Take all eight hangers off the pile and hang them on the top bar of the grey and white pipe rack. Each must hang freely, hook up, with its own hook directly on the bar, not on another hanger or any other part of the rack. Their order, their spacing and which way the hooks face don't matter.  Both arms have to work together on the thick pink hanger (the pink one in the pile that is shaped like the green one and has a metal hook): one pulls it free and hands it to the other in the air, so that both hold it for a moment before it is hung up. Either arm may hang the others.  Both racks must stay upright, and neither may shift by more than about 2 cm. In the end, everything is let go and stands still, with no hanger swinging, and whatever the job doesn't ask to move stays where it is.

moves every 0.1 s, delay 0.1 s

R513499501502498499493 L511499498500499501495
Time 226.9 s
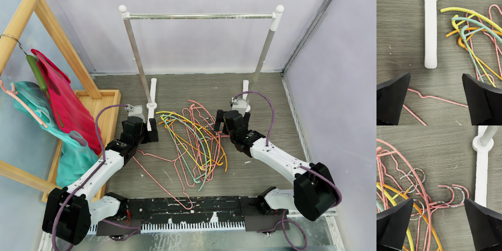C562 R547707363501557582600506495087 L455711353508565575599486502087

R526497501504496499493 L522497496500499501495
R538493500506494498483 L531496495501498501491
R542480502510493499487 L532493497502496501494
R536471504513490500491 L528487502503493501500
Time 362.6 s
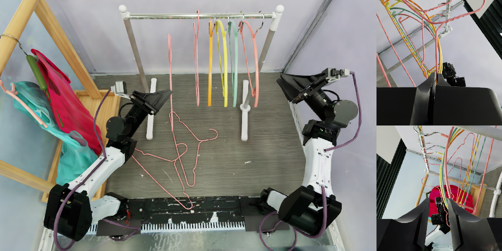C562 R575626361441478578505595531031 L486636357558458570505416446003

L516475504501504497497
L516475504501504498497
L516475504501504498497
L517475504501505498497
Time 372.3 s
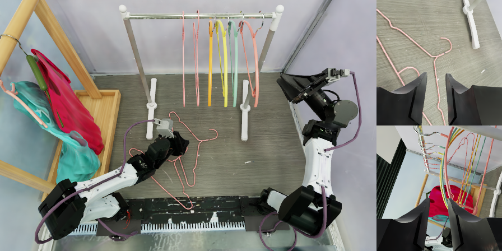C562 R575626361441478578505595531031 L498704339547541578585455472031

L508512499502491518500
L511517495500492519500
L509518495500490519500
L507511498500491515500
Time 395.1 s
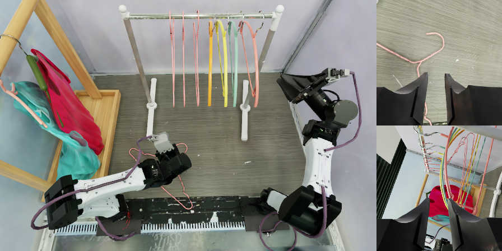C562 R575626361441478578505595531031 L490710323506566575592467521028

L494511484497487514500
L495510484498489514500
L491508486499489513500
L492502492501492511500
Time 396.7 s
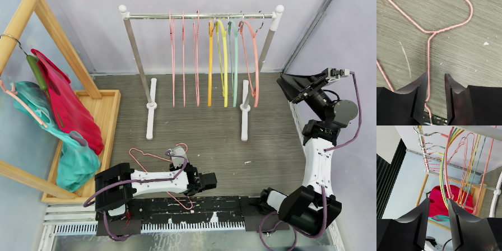C562 R575626361441478578505595531031 L494724311475573564591495541028

L492494496500499506500
L493494497500499506500
L493494497500499505500
L493494497501500505500
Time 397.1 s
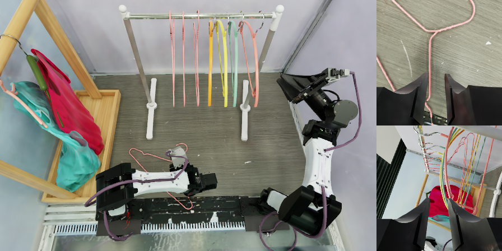C562 R575626361441478578505595531031 L494724310474573563591496541028

L492495497501500505500
L493496498501500505500
L494497500501500504500
L495498502
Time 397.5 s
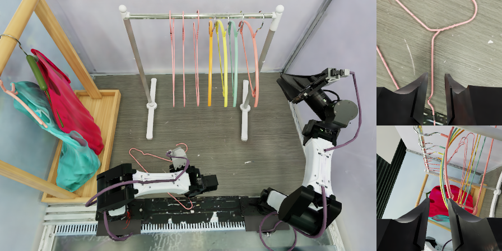C562 R575626361441478578505595531031 L493723309472573563591499542028

L497499502
L499499502
L500499502
L500499503
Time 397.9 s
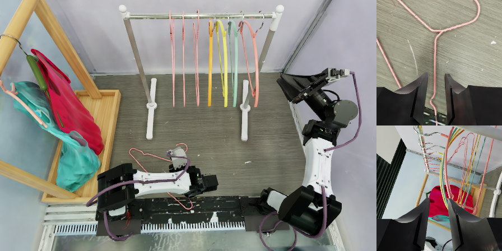C562 R575626361441478578505595531031 L492722309471572562591501542028

L500499502
hold
hold
hold
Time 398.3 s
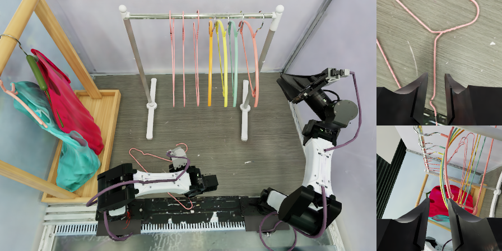C562 R575626361441478578505595531031 L492722309471572563591501542028

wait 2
L499510500
L498518500
L497522500501500500500
L497524500
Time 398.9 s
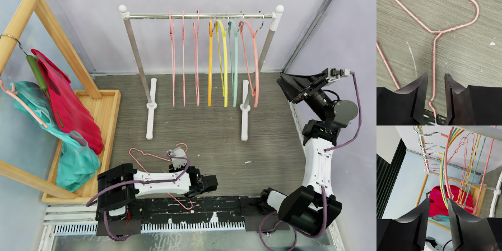C562 R575626361441478578505595531031 L492724309471571564591500541028

L499522500
L500519500
L500517500
L500516500
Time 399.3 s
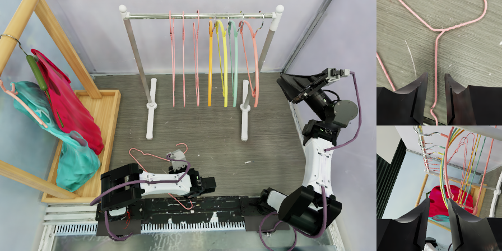C562 R575626361441478578505595531031 L491729309470571564591501541028

L500515500
L499515500
L499514499
L499511499
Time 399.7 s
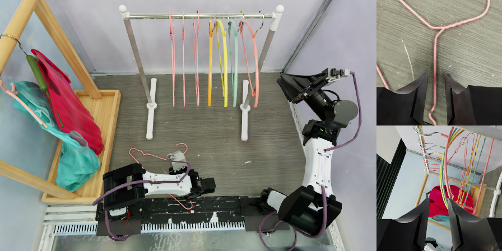C562 R575626361441478578505595531031 L491732310471571564591500541028

L499508500
L498506499
L498506499
L497506499
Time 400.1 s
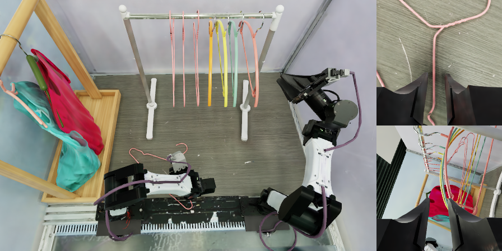C562 R575626361441478578505595531031 L492733310471571564591500541028

L497506499
L497505499
L499504499
L499504499
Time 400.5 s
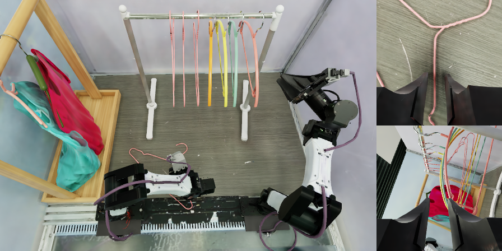C562 R575626361441478578505595531031 L491733310471570565591500541028

L499504499
L499504499
L499504499
L499503498
L499503498
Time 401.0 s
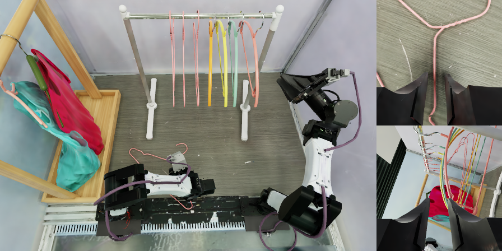C562 R575626361441478578505595531031 L491733310471570566591500540028

L499503498
L499504498
L499503498
L499503498499500500472
L499503498499500500472
L500503498499500500482
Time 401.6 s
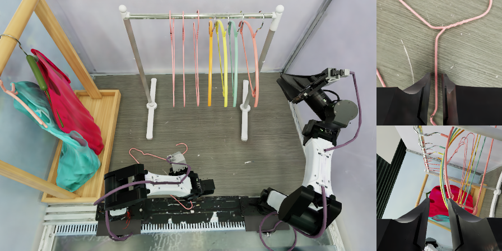C562 R575626361441478578505595531031 L491733310471569566592500540010

L500504497
L500503497
L500503497
L500496497
L500489497
L500480497
L500472497
L500460497
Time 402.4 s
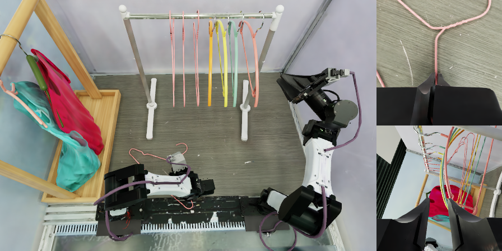C562 R575626361441478578505595531031 L491733310471569566592500540003

L503450498
L503443499499499497497
L501441499
L498454499
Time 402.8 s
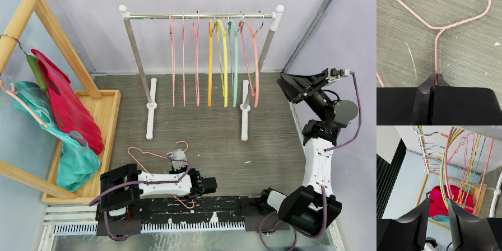C562 R575626361441478578505595531031 L492724310471570565591500541003

L495467498
L494477497
L497481498
L499481498
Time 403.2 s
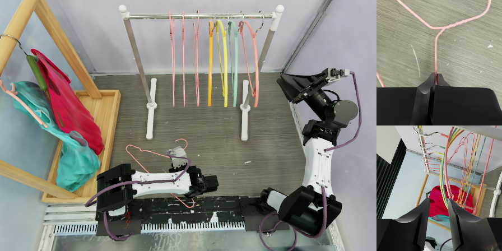C562 R575626361441478578505595531031 L491719310469569565591502541003

L500481499
L501482499
L501487500
L500495499
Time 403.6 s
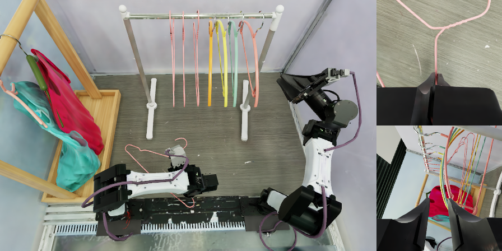C562 R575626361441478578505595531031 L491714309471570565591499541003

hold
L500503500
L500502500
L501502501
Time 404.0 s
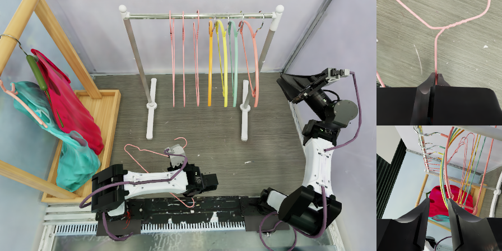C562 R575626361441478578505595531031 L491714309471571565591500541003

L501502500
L501502500
L501502500
L501502500
L501502501
L501502500
L502492499501502498497
L503481497502503496497
L504471496503503494497
L505461495504504492497
L504456495505504492497
L501456496505504493497
L500452497507504493497
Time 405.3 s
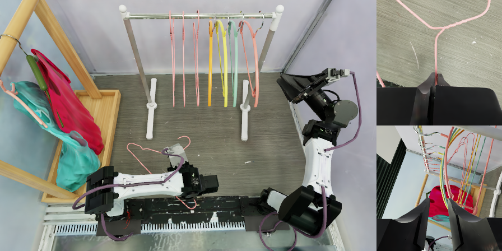C562 R575626361441478578505595531031 L494704307479572567592492537003

L499446499508505491497
L499438500510505489497
L499433501511506488497
L498426503513507486497
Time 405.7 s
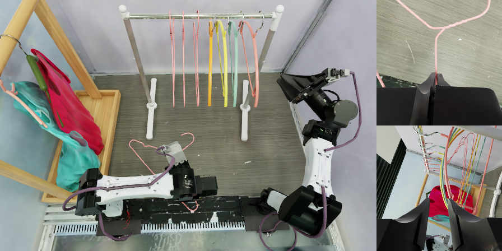C562 R575626361441478578505595531031 L496692305489571570593482533003

L498422505514508485497
L495418508516509483497
L494415511517510482497
L492419516518511482497
